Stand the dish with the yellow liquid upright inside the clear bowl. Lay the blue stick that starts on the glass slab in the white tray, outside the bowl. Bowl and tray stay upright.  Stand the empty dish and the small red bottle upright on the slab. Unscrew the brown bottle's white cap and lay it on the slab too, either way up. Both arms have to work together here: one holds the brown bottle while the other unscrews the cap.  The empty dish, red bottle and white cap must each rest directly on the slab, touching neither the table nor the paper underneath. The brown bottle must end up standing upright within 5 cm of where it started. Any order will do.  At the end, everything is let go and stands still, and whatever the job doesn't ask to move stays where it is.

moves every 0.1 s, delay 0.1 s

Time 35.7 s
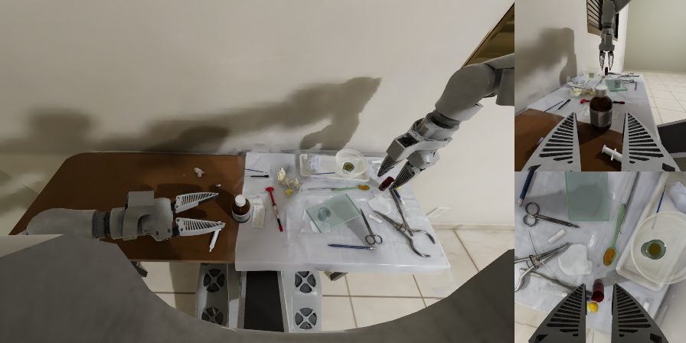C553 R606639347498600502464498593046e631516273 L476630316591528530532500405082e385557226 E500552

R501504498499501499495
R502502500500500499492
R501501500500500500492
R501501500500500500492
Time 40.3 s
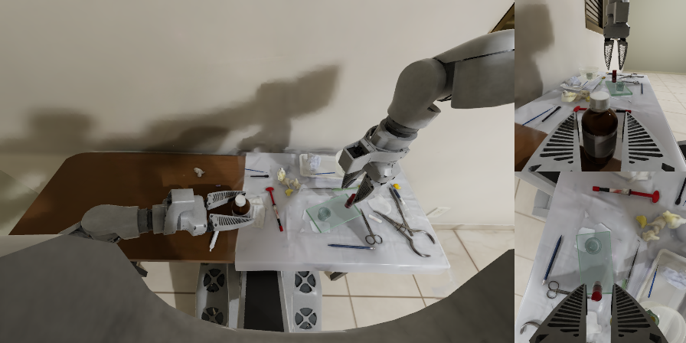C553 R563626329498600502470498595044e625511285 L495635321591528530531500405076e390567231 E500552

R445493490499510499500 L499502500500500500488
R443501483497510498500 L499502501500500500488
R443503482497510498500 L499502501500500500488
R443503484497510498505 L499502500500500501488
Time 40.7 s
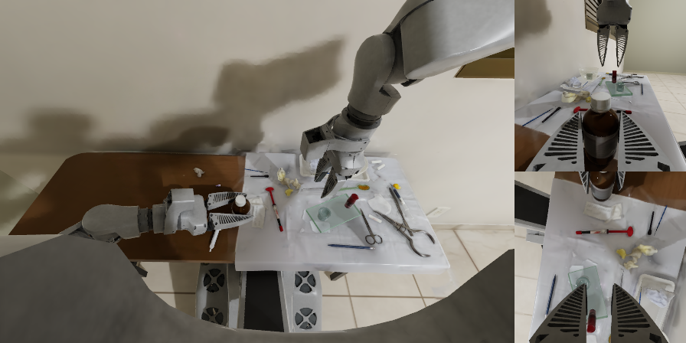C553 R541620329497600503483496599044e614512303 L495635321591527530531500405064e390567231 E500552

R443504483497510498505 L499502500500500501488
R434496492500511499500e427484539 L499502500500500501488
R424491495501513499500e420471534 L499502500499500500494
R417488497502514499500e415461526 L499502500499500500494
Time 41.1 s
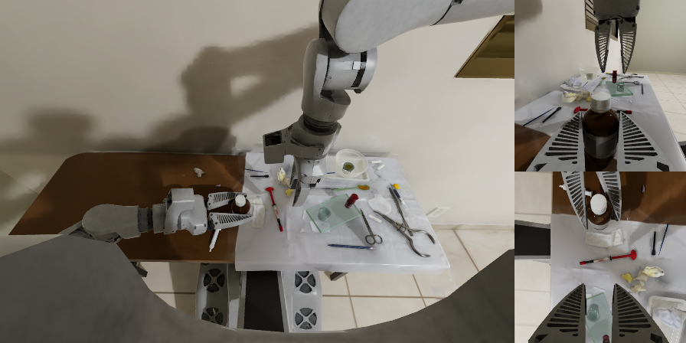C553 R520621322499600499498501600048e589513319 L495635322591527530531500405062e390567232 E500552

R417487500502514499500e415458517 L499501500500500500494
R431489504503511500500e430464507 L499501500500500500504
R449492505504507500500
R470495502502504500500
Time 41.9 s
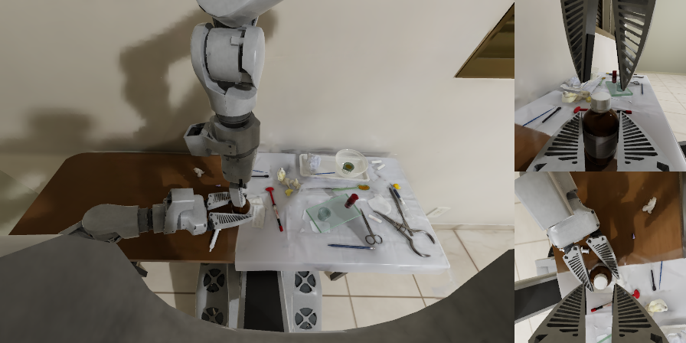C553 R489617320500600500516500599048e559501324 L495635322591527530531500405062e390567232 E500552

R498499504
R499499504
R499500504
R499500503
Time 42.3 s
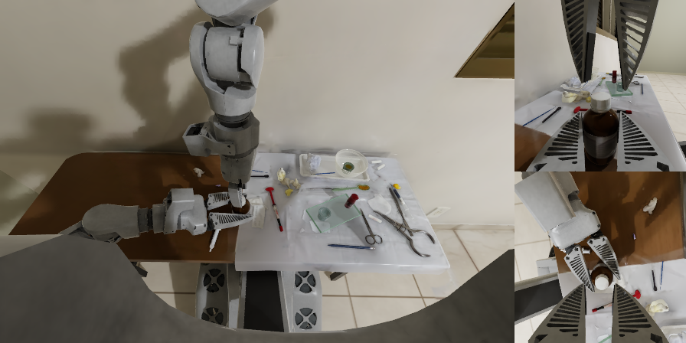C553 R489617320500600500516500599048e558499323 L495635322591527530531500405062e390567232 E500552

hold
hold
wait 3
R499509500500501500500
R499518501
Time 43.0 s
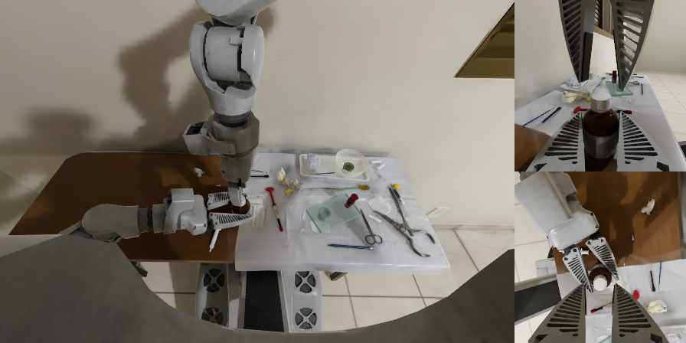C553 R489617321500600501516499599048e558499323 L495635322591527530531500405062e390567232 E500552

R498521500
R499519498
R499512499500500500494
R499505499500500500494e497497499
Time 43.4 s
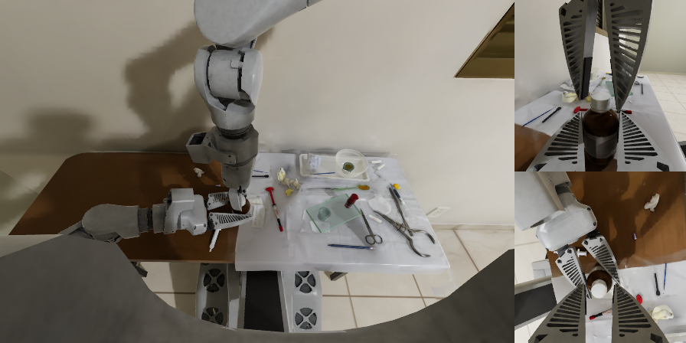C553 R489624321500600501516499599047e558503324 L495635322591527530531500405062e390567232 E500552

R499502500500500500488e498494499
R499499501500500500488
R500499500500500500488
R500500501500501500488
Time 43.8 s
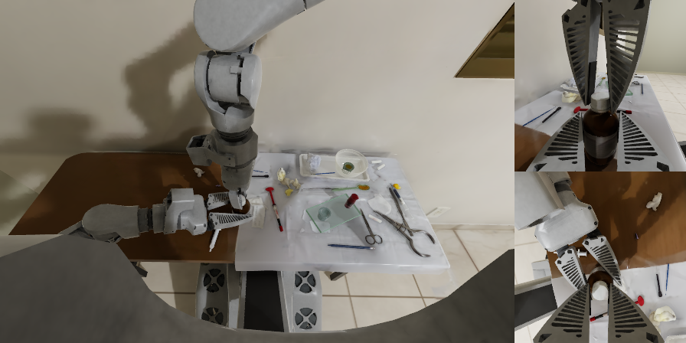C553 R488625321500600501516499599029e557502324 L495635322591527530531500405062e390567232 E500552

R500500500500500500488
R500500499500500500488
R500500499500500500494
R500498500500500500494 L500500500
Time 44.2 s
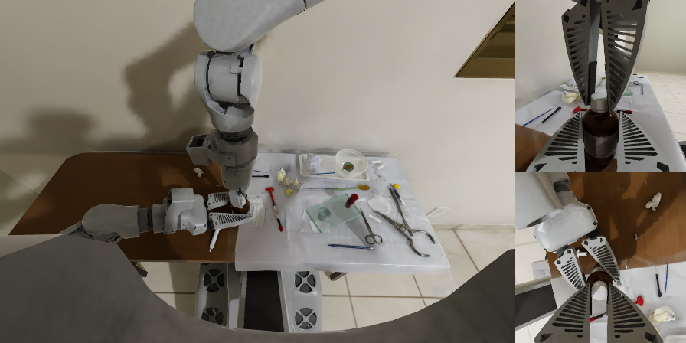C553 R488625321500600501516499599028e557502324 L495635322591527530531500405062e390567232 E500552

R500497500500499500494 L500498500
R500496499500493500504 L500498500
R500497499500487500500 L500498499
R501499498499480500500
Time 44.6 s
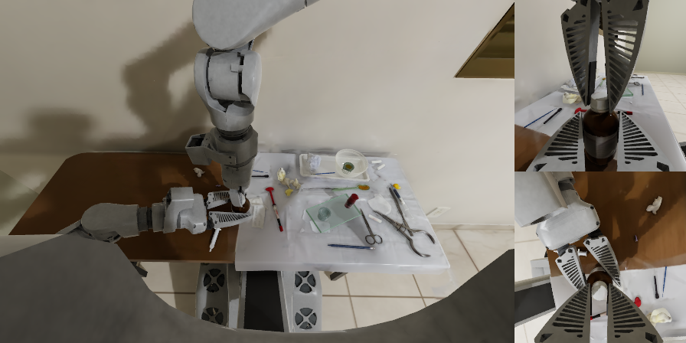C553 R488624322499600502507498600028e557502324 L495634322591527530531501405062e390567232 E500552

R501500498499475500500e499501500 L500501498
R502501497499474499500e499492499 L501502498
R501499498500473499500 L501501498
R501499498500473500500
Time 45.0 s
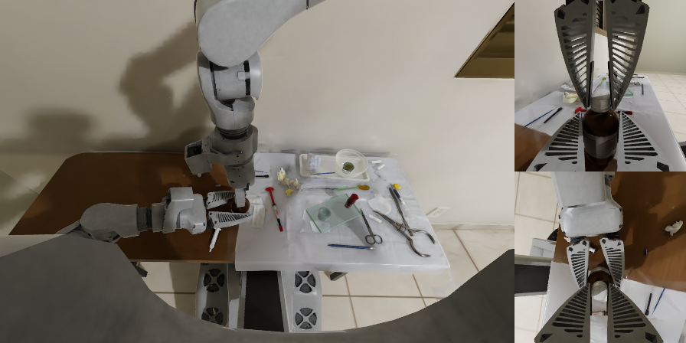C553 R488624321499600501471499596028e557502324 L495635322591527530531500405062e390567231 E500552

R501499498500474500500
R500499499500474500500
R500498499500473500500
R500498499500473500500
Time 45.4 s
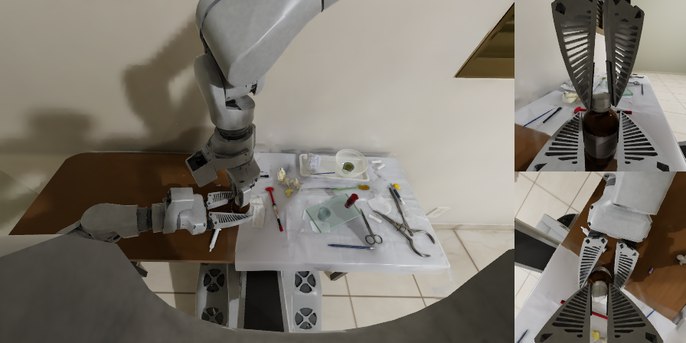C553 R488624320499600500437499578028e558497323 L495635322591528530531500405062e390567231 E500552

R500498499500473500500
R500497499500474500500e506493498
R500497499500475500500e507496499
R500496499500477500500
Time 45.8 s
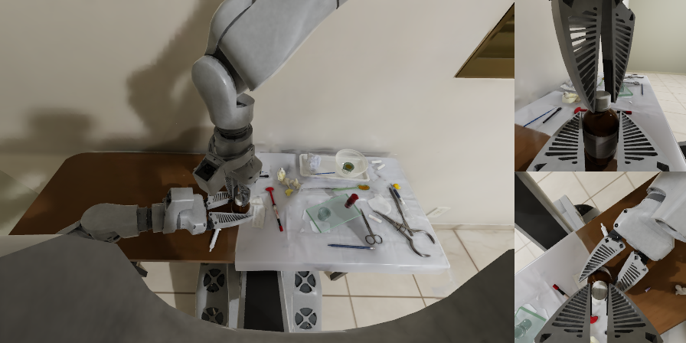C553 R489624320499600500413499549028e560492321 L495635322591528530531500405062e390567231 E500552

R500496499500478500500
R500494500500480500500
R500493500500482500500 L500501501
R500492500500486500500
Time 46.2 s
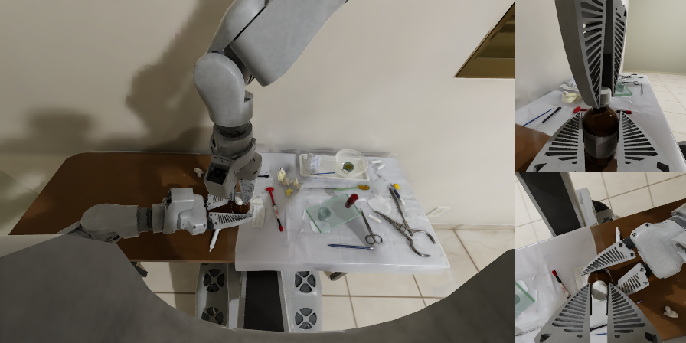C553 R489622320499600500403499526028e561491321 L495635321591528530531500405062e390567231 E500552

R500493500500489500500e506500500 L500501501
R501496501500494500500e505502501
hold
hold
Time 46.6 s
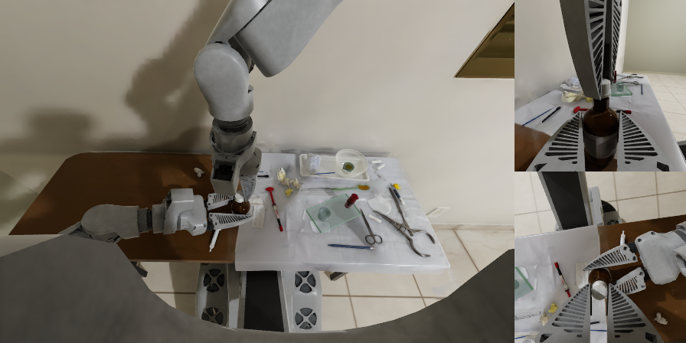C553 R489620320499600500401499514028e563489320 L495635321591527530531500405062e390567231 E500552

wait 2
R502493500
R504486500500501500500
R519490501500505500500
R534499501500508500500
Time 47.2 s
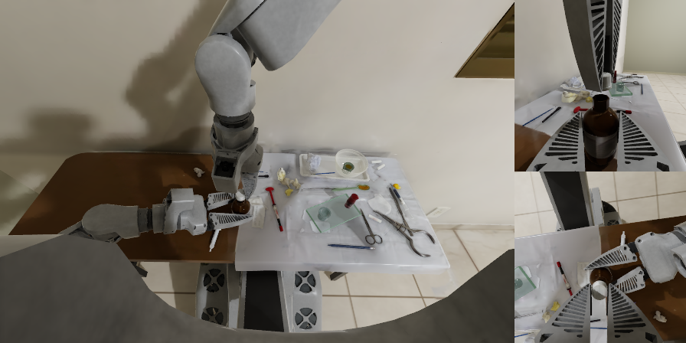C553 R492617319499600499401499515028e568488319 L495635321591527530531500405062e390567232 E500552

R551508504500512500500 L500501500500500501522
R560512505500515500500e554504490 L500501500500500501522
R564513506501516500500e560508486 L500499501500499500514
R565515504501517501500 L501497500
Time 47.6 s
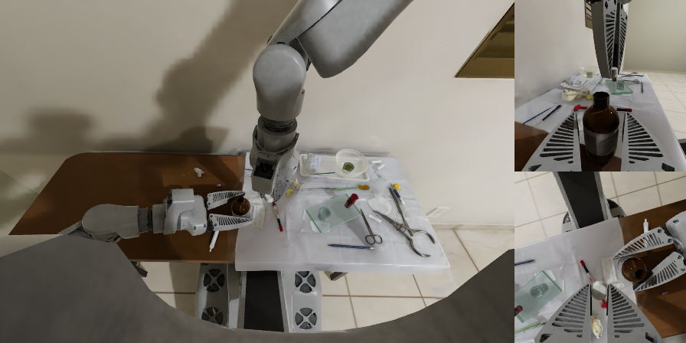C553 R512621321500600499405500530028e582487316 L494636321591528530531500405081e390567231 E500552

R564515504501516501500 L494495498
R564513507501516501500 L487494496
R563512508501516501500 L474491491
R561512507501515501500e551512459 L463490487
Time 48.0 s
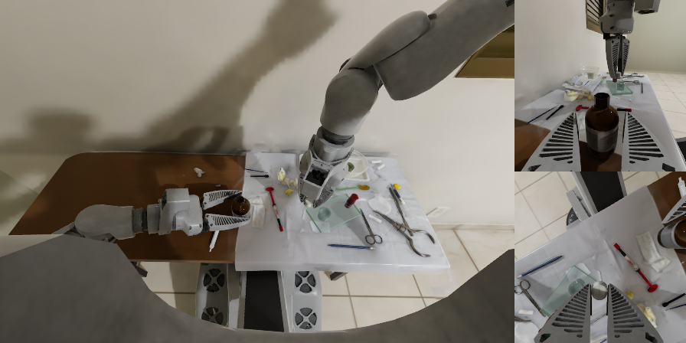C553 R540629322500600499414501551028e604490306 L491634321591528531532501405082e388565230 E500552

R551514506501513501500e542517463 L462492485
R542517503501512502500 L467494485
R524522504501507501500 L477496489
R508525505501503501500 L485498492
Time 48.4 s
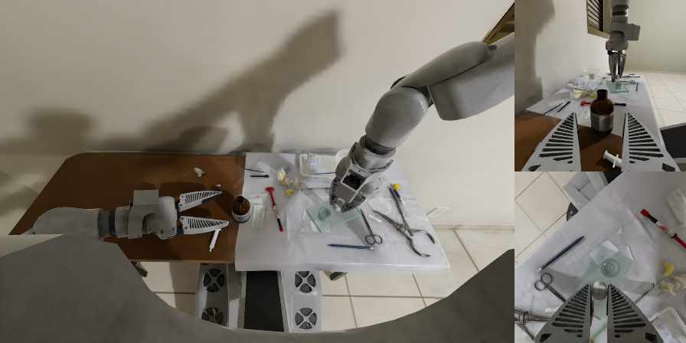C553 R560636323499600500424499565028e618495294 L477630317591528531532501405082e385558226 E500552

R503522501e505525502 L492499496
R503516499e507523498 L497500498
R501508498
R501503500
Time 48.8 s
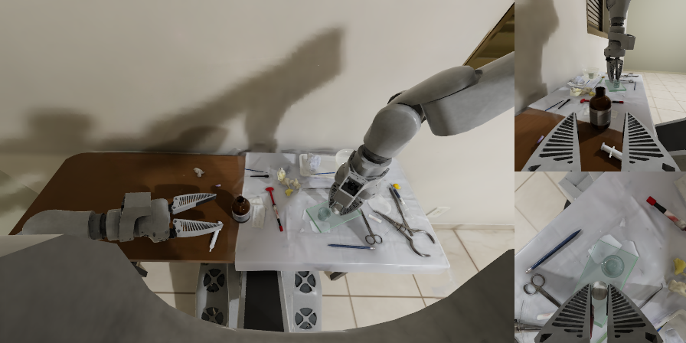C553 R561643324498600500424499565028e620502293 L474630315591528530532500405082e384556225 E500552

R501500502
R501500502
hold
hold
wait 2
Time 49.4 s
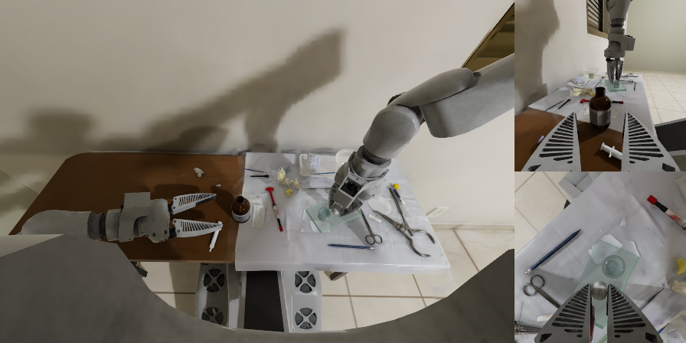C553 R561644324498600500425499566028e620503293 L474629315591528530532500405082e384556225 E500552

hold
hold
R500500500500500500516
R500500500500500500516
R500499500500500500511
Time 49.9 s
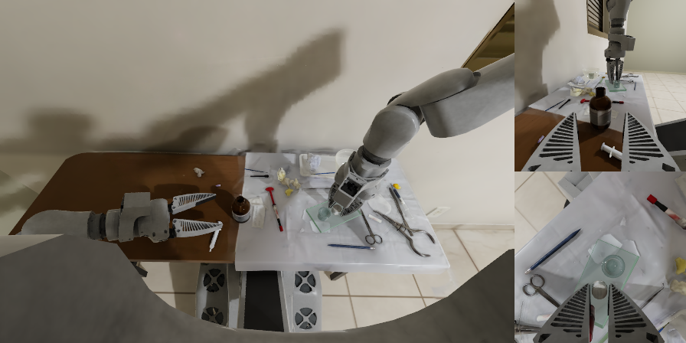C553 R561644324499600500425499566040e621503293 L474629315591528531532500405082e384556225 E500552

Re505509495
R500491500e508507490
R500485497
R499467502
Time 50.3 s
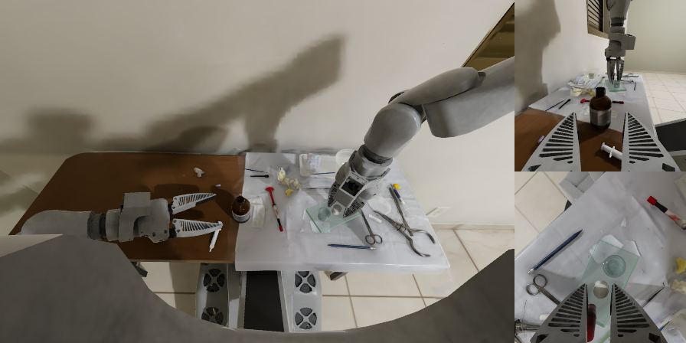C553 R562641323499600500425499566041e623503290 L474629315591528531532500405082e384556225 E500552

R499454502
R497452502e513497473
R497455503e513503475
R496468503
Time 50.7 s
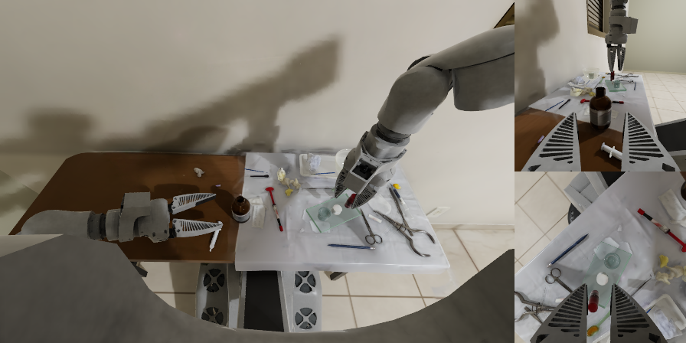C553 R562624323500600499425500566041e626500283 L474629315591528531532500405082e384556225 E500552

R497478503
R498488501
R498495500
R498498498
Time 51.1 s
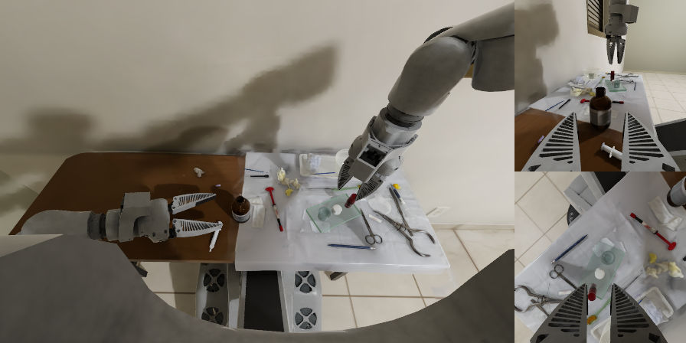C553 R562619324499600501425499566041e627500279 L474629315591528531532500405082e384556225 E500552

R499499498
R499499498
R499499499
hold
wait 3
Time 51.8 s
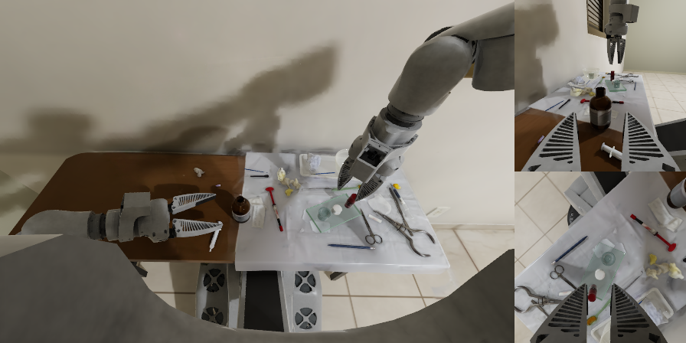C553 R562619324499600500425499566041e627500279 L474629315591528531532500405082e384556225 E500552

hold
hold
hold
hold
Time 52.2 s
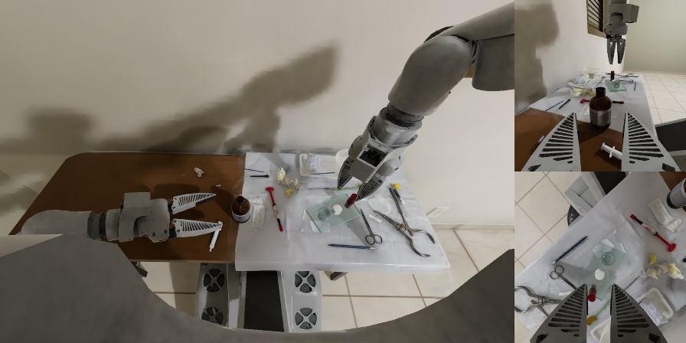C553 R562619324499600500425499566041e627500279 L474629315591528531532500405082e384556225 E500552

hold
hold
hold
hold
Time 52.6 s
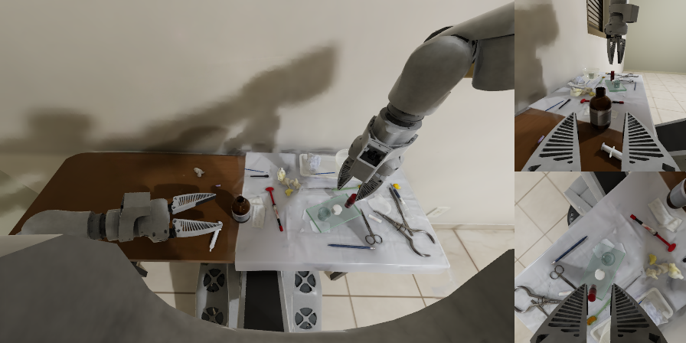C553 R562619324499600500425499566041e627500279 L474629315591528531532500405082e384556225 E500552

hold
hold
hold
hold
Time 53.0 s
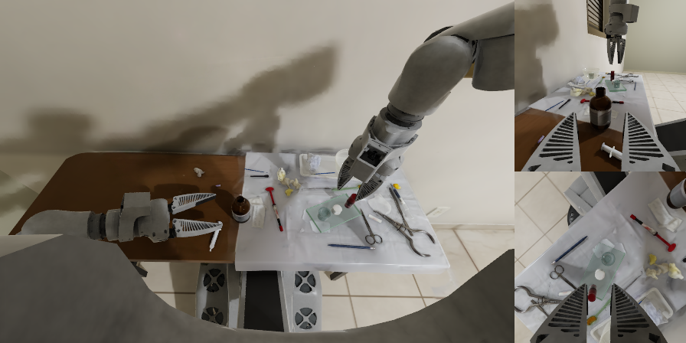C553 R562619324499600500425499566041e627500279 L474629315591528531532500405082e384556225 E500552

done
